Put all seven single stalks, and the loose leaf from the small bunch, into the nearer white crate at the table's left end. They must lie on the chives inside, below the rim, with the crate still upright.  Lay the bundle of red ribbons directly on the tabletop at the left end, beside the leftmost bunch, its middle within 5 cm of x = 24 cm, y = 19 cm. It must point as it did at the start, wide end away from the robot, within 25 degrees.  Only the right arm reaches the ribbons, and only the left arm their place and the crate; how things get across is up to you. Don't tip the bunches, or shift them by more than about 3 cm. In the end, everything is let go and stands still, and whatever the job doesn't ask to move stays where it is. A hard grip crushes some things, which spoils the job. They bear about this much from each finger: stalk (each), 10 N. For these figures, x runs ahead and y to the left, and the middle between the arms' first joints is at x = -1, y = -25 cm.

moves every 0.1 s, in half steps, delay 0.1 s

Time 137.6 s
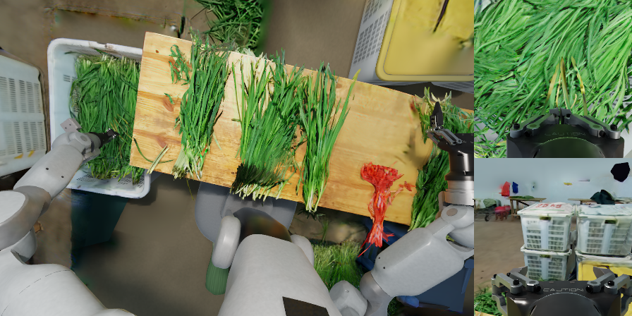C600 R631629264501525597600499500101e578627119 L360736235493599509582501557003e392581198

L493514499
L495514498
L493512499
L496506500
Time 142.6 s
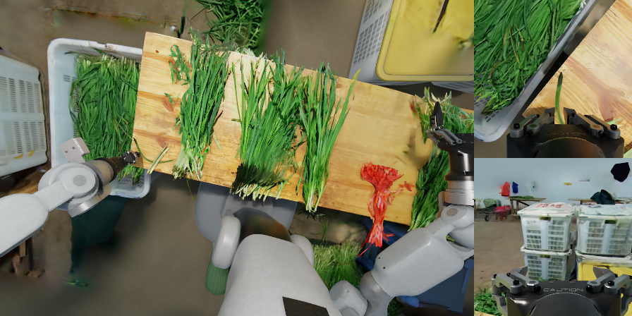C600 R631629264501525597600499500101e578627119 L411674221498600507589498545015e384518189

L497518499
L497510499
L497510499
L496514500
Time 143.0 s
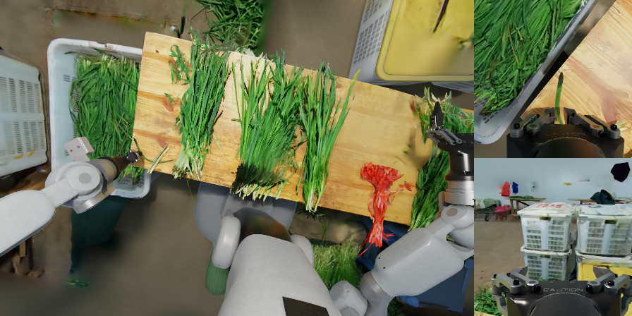C600 R631629264501525597600499500101e578627119 L411678221498600507589499545015e384522190

L496514500
L496512500
L497510499
L497508499
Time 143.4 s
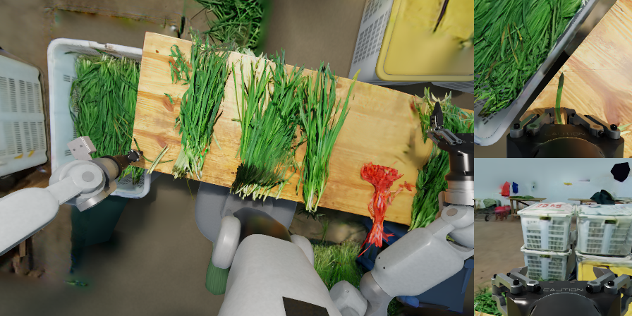C600 R631629264501525597600499500101e578627119 L411680221498600507589499545015e383524191

L497506497
L497506497
L497506499
L497506499
L497506497
L497506497
L497506497
L497506499
L497506499
L497506497
L497506497
L497506497
L497504497501498502491
L497504499501498502491
L471496508500500500494
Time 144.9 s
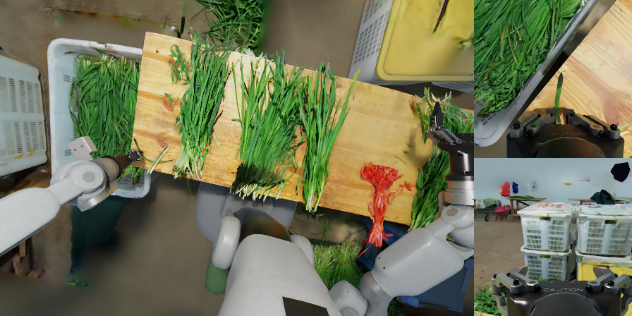C600 R631629264501525597600499500101e578627119 L411680221498600507589498545009e383524191

L446484515
L422478527
L426480530
L433482531501498502508
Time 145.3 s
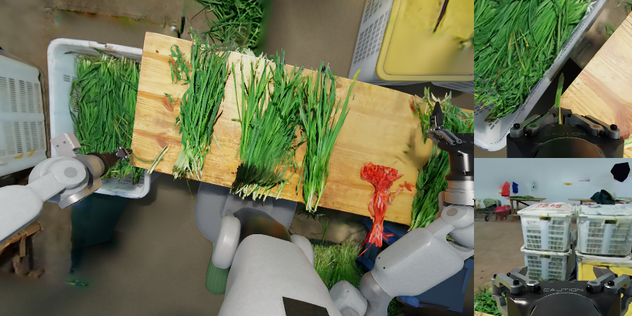C600 R631629264501525597600499500101e578627119 L402677224499600507589498545005e384520190

L457488522
L470452516
L472412516
L476434516
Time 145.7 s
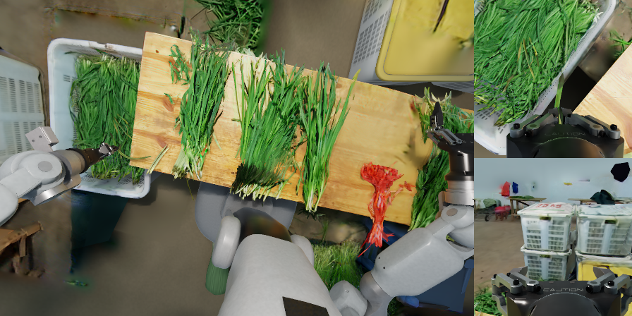C600 R631629264501525597600499500101e578627119 L393670227498600506589499546005e385515189

L496480506
L506502498
hold
hold
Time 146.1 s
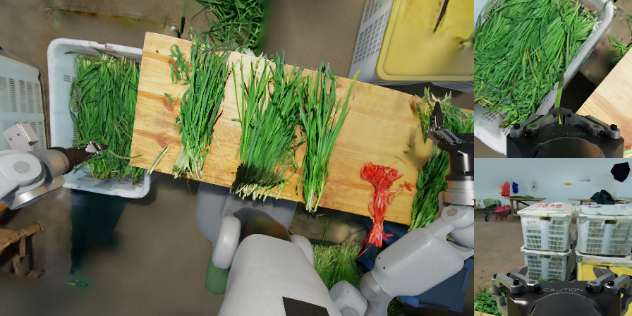C600 R631629264501525597600499500101e578627119 L391665229498600507589499546005e387509187

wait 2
R500508472498500501460 L471504503
R500516442494500502460 L441510504
R503520428492500501468e506476424 L418512505
R501516428492500501488e511470420 L419510507
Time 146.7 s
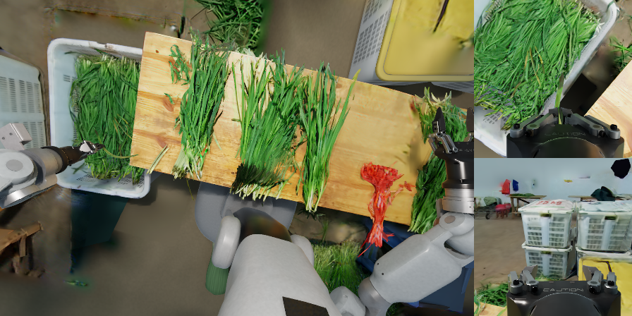C600 R631631257500528596600500500067e576625113 L385666229499600507589498545005e387510187

R501520426491500499500 L418506511500500504500
R501520428492500501500 L418506511
R501518428492500501500 L428520509
R501518428492500501500e500462431 L431536506
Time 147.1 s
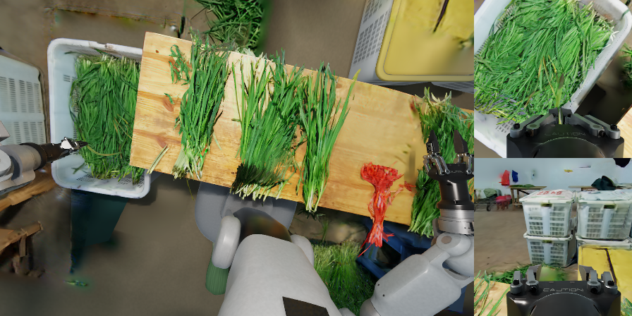C600 R631635243500533594600501500060e577620100 L371668231498600507589499545005e386514189

R500518431492500501500e505458431 L439542503499500503500
R501522428489500500500 L447550502
R501520428489500500500 L459560499500500504500
R502520430490500502500 L466566496
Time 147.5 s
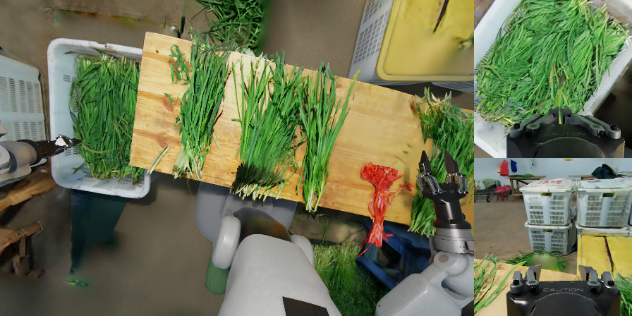C600 R631638230499538592600502500060e576613089 L361676232497600507589499545005e384522191

R500520431490500502500 L471568497
R499522429490500502500e496454448 L473568496500498504500
R499520429488500503500e498450447 L476568494
R503526428487500501500 L479568496
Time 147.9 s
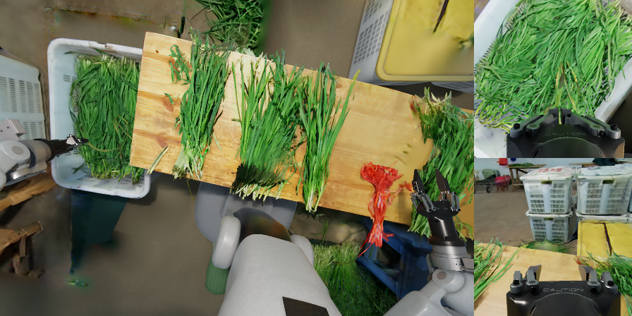C600 R631643215498545589600504500060e573605079 L357692231496600506589501546005e382537193

R500524431487500501500 L479570496
R500526431488500503500 L479570496500500504500
R500526431488500503500 L480570493
R501528428488500503500e494454464 L483570494
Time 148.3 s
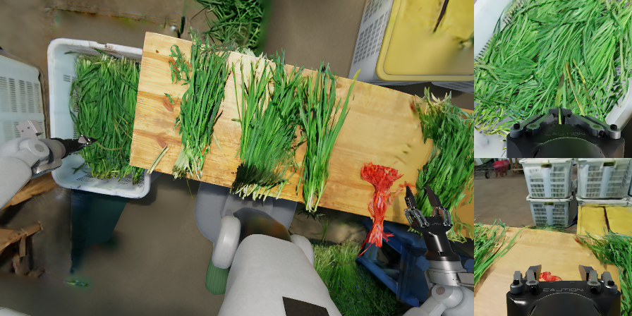C600 R631648201497553585600505500060e571597072 L354706230495600506589502546005e383552195

R501530428488500503500e495452465 L483568494501498504500
R501532428488500503500 L483568494
R500532431488502503500 L484570491
R502530436490502502500 L482564492e522576489
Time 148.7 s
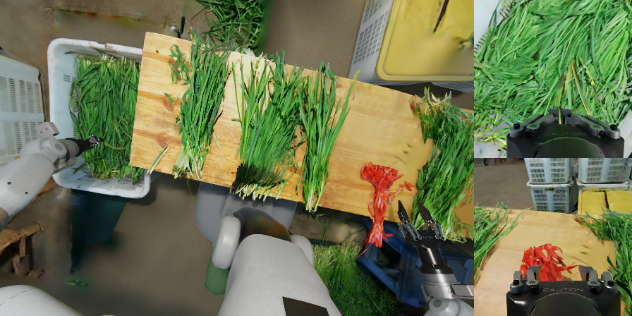C600 R631654187496559581600507499060e570590066 L353721229494600507589502546005e385566195

R501520459494500500500 L483538496e515550490
R501518465494500500500e505472485 L486528502501498504500
R499518466494500502500e507472484 L488530503
R499520466494502502500 L497534499
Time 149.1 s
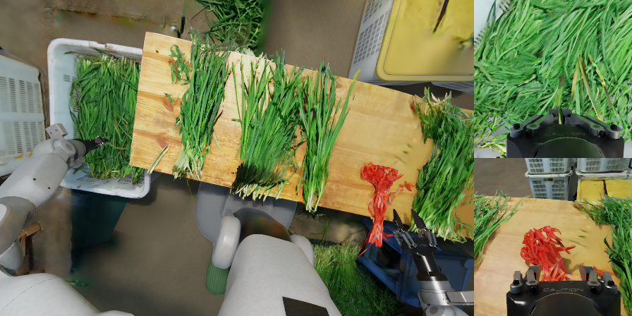C600 R631658179496563578600508499060e569585063 L351730228493600506588503547005e389577194

R500516472 L491524499
R498512479496500501500 L488518498
R499512481e508482493 L492516501
R500508485e510482492 L493514499
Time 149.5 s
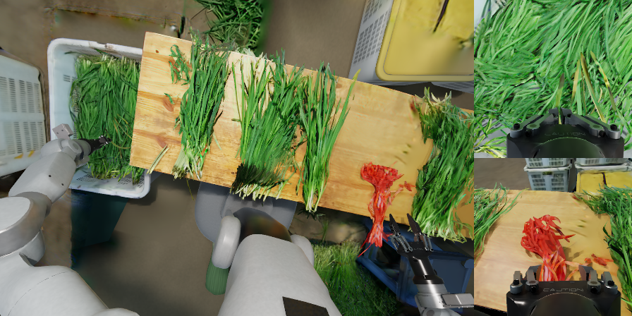C600 R631660174496565576600509498060e568582062 L351736228493600507588503547005e392584194

R500510483496500501500 L494512500501500504500
R500510485 L493512499
R501508487 L497514499
R500506489 L497508499
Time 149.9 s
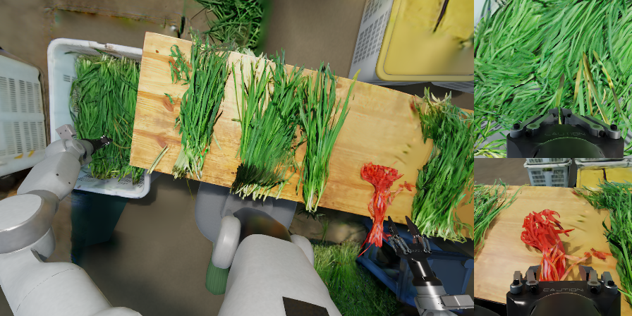C600 R631662172496566575600509498060e569580060 L350738227492599507588504547005e394588194

R498504494 L494500502
L494498500
L496498501
hold
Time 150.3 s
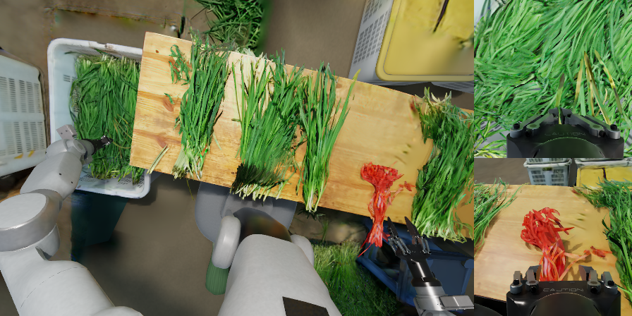C600 R631662171496566575600509498060e569580060 L350739227491599507588504547005e395589194

hold
R496508506 L500496500498500501514
R493516514 L500494500498500501511
R494516517 L503466507502504499507
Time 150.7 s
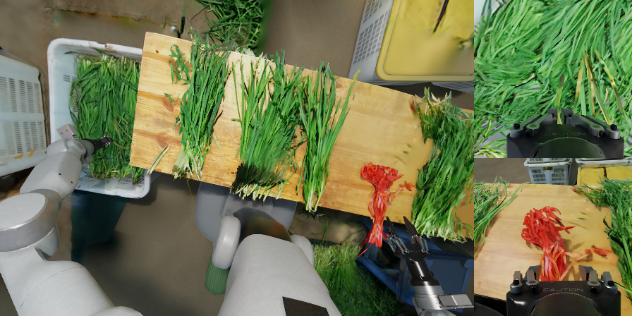C600 R630663171495566575600509498060e569580061 L350739227491599506588505547012e394587194

R495514515 L507438512504506499500
R496514512 L510428513502506499500
R496514510e511500500 L524436512501508497500
R497514510e511498500 L529436512503508497500
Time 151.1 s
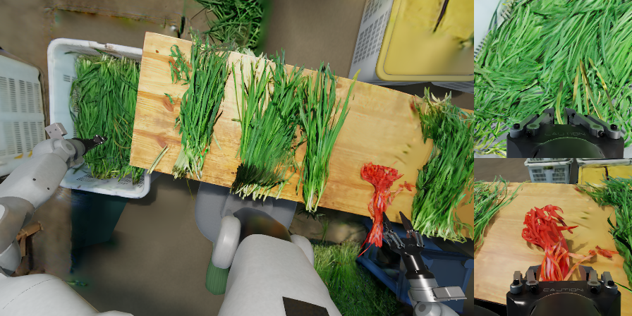C600 R629666174496566575600509498060e570582062 L350727230491599508590505543016e388574194

R495516509 L520430513504508499500
R499510507 L518456508
R499508509 L520458507502504499500
R501512508 L522446511502506499500
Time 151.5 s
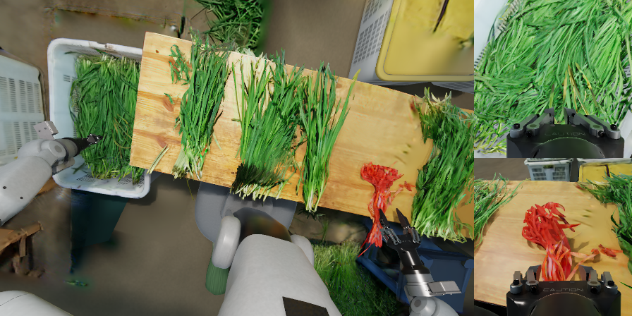C600 R628669175495566575600509498060e571583062 L353715232491599510592504539016e384560194

R497516510 L517428517504508499500
R500510506 L517456510
R500510506 L521458509502506499500
R501514508 L524446512502506499500
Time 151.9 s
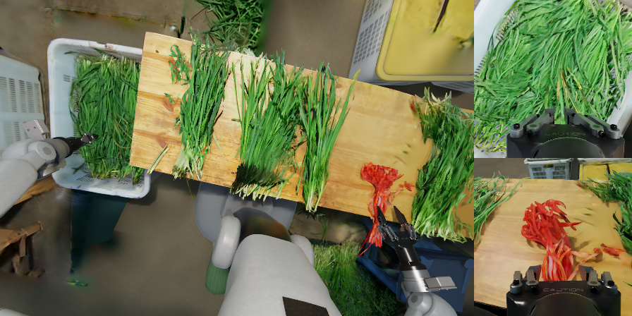C600 R627671177495566575600509498060e571584063 L356705234492599512594503535016e382548194

R499516509 L523430519503508501500
R500510506e511498500 L519456514
R502510506e511498500 L525458514503506497500
R500514504 L526446516504506499500
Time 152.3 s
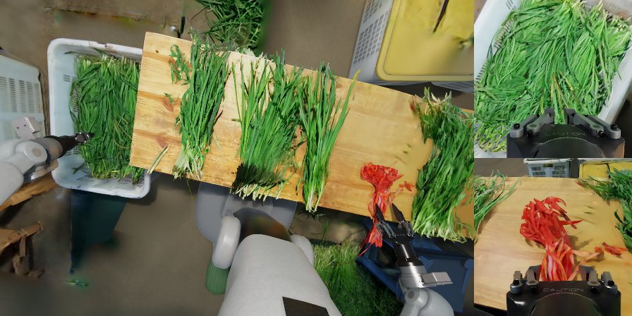C600 R627674178496566575600509498060e572585064 L359694237493599514595503531016e382538194

R500518506 L526432522504508500500
R500510506 L526458516
R501510504 L526460516502506499500
R502514506 L528448517502506499500
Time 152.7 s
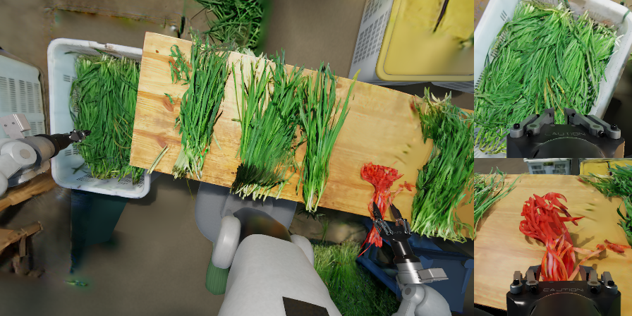C600 R626676179495566575600509498060e573586064 L363684240493598516596502528016e383529193

R502518506 L532434526504508499500
R502510506 L525458514502506499500
R503510503 L528460515502506499500e512462502
R503510501 L535450518502508499500
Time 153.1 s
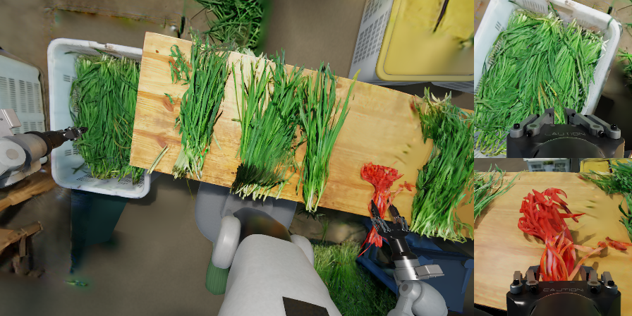C600 R626679179495566575600509498060e574588065 L368674243494598518597502523016e385519192

R503512501 L536442526504508499500
R503508501 L527462513
R503506501 L522470513502504499500
R503504501 L524470512502504499500
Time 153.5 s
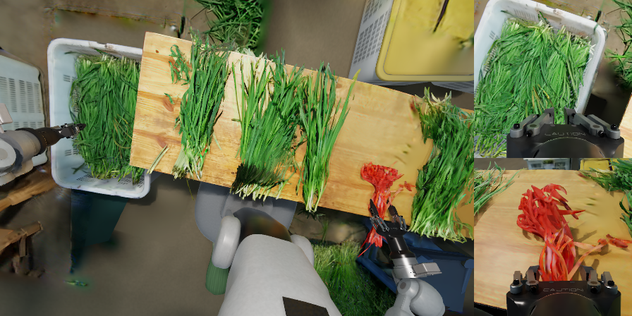C600 R626681179495566575600509498060e574589066 L374665246496598519598501519016e387512191

R503504501 L523470514
R503506501 L517476510502504499500
R502506499 L515482509
R501506497 L512484508
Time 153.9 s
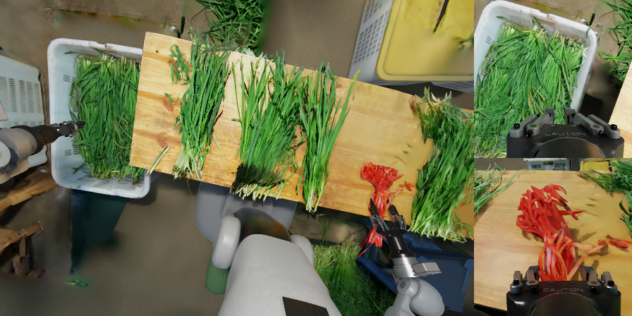C600 R627681180495565575600509498060e574589066 L377660248496598520599500516016e388508190

R501508497 L512486508
R501508497 L510486509502502499500
R501508497 L511488506
R500508496 L509486507
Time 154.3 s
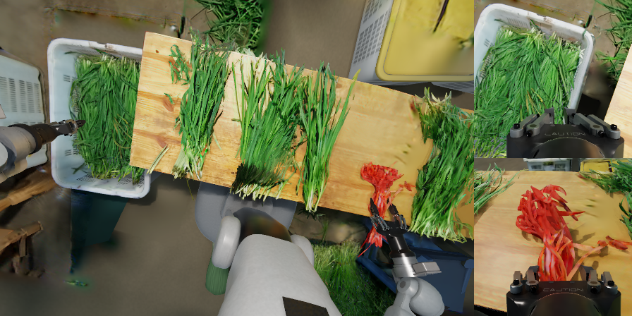C600 R627681180496565576600509498060e574589066 L379657249497598521599500515016e389506189

R500508496 L507490506
R500508494 L504496505
R500508494 L503498501
R500508496
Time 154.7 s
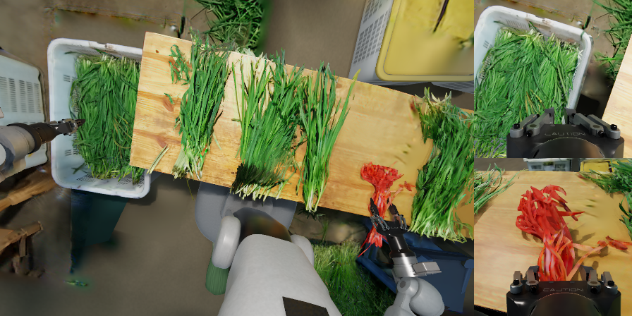C600 R627681180496565576600509498060e574589066 L380656249497598521599500515016e389505189

R500508496
R500508494
R500508494
R500508494
R500508494
R500508494
R500508494
R500508494
R500508494
R500508494
R500508494496502500460
R500506494496502500460
R493480494498500501460
R493456494499500503460
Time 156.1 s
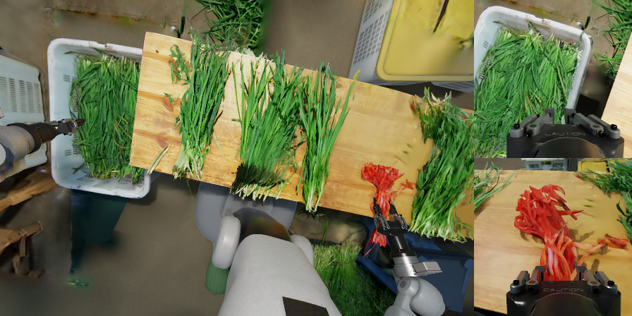C600 R627681180497566575600508497044e574588066 L380656249497598521599500515016e389505189

R501412504500500500460
R504380516503498497460
R502414514
R502464510
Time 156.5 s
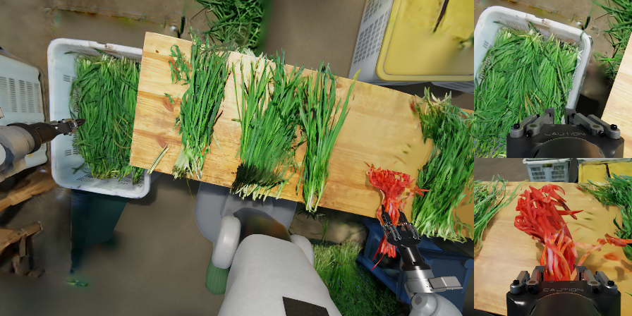C600 R627666179496567574600509497044e573583062 L380656250497598521599500515016e389505189

R502492506
R502492506
R502492506
R502492506
R502494506
R501496504
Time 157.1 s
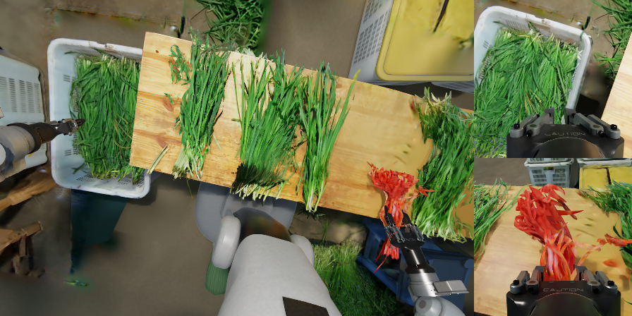C600 R626664180496566575600509498044e572581061 L380656250497598521599500515016e389505189

R501496502
R501498502
hold
hold
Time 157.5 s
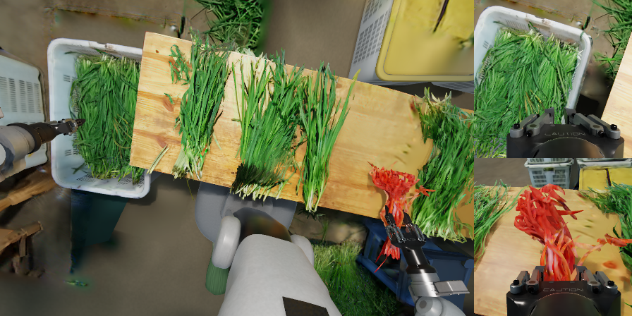C600 R627663180496566575600508498044e573582062 L380656250497598521599500515016e390505189

hold
R482488520499500507490 L516496502500500500540
R463476541498498516490 L531492503502498499540
R453464554502496516490 L539490501501498497540
R450468552502496514490 L539492500501498497532
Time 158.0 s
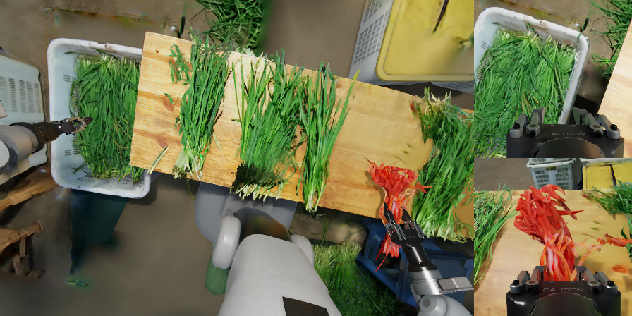C600 R622661185491567574599515498044e574583062 L384654250497598522599499516051e390504188

R447472550499496513490 L539490501502496499521
R449470551501494513490 L539490501500496500510
R447472550502494510490 L542490502499498498500
R445476550500496511490e533502508 L540490503501496497500
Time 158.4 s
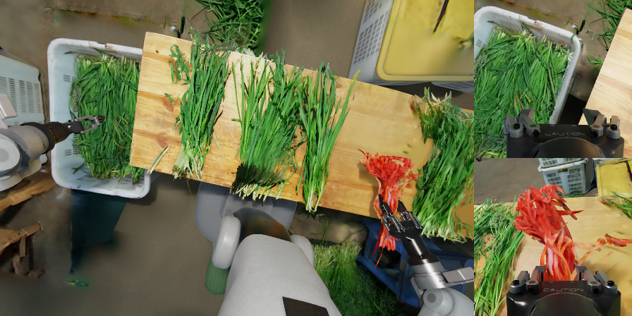C600 R614656193484566573597524499044e577585064 L391653250497597523598499519077e390503188

R442476549500496511490e542498509 L537490500
R443480545499492507490 L539490500502496499500
R439482546500494506490 L540490503
R441480547502494506490 L541490501501498497500
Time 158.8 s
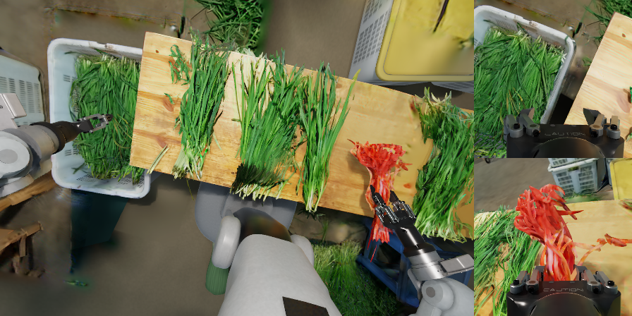C600 R602652203477565572595531502044e585587067 L399650251497597524598497522077e391502187

R439482546500494506490e547500515 L540490503501496497500
R439484546500494506490e559496517 L538490502
R434488540500492504490 L540490503501498497500
R437488541501494502490 L541490501501496497500
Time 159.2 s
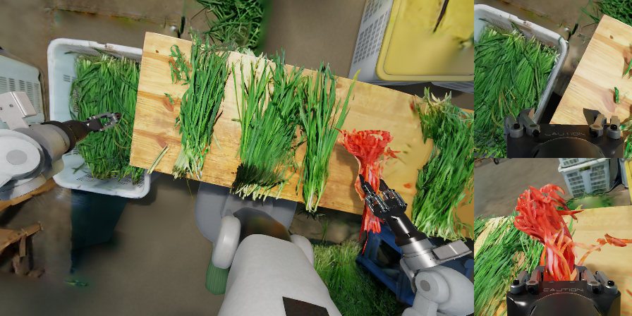C600 R591649212472565571594535505044e592589071 L407648252498597524597496524077e390502186

R435486543503494501490e551508531 L539490501
R435488541501492502490e565500534 L540490503499496498500
R434492540500492500490 L540490503
R432492540500492500490 L541490505502496499500
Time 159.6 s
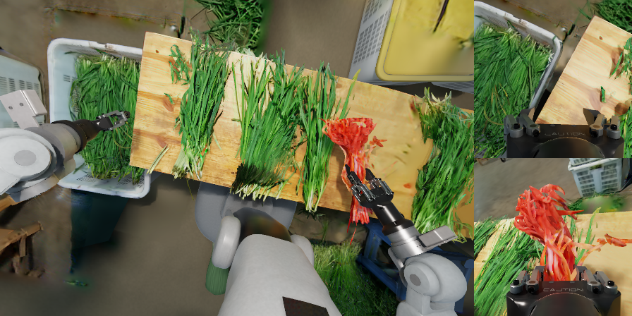C600 R579647221470564570593535508044e601592077 L414646252498597524596495528077e390502185

R431492538503492501490e552514550 L542490502
R435494537502492499490 L543490500501496497500
R432496536501492497490 L542490502
R431494538501492497490e540526568 L540490503499496498500
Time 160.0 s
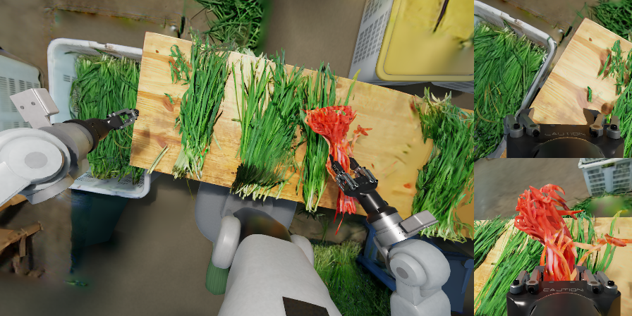C600 R566647228467565569593534512044e609596087 L422643253498597525595494531077e389504186

R431496537501492497490e542524572 L541490505
R431496538502492495490 L541490505501496497500
R433498538503492497490 L540490503
R432500536503492497490 L540490503501496497500
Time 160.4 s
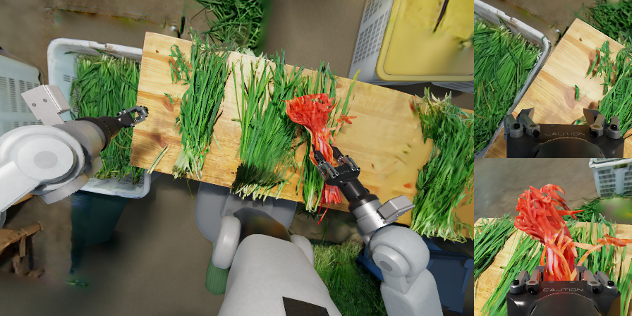C600 R553646236466565568594531517044e615602101 L429641254498597525594493533077e388507186

R434504533502494495490e518526583 L541488505
R432502534502492495490e515524586 L540490503501496497500e485540500
R432502534502490495490 L540490503501494497500e483546500
R432504534501492493490 L543492500
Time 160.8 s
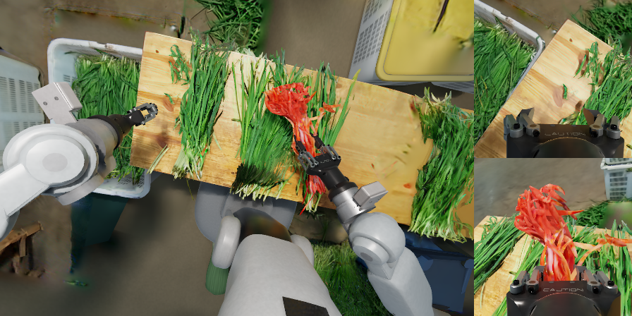C600 R542647241466566567594528521044e617607115 L436639255498596526593492536077e386512186

R433504531501492493490e498522587 L542490502499496498500
R432502530502490495490e499516589 L543492504500496496500
R433504531503490492490 L541492505500494496500
R432504530503492492490 L540492503501494497500
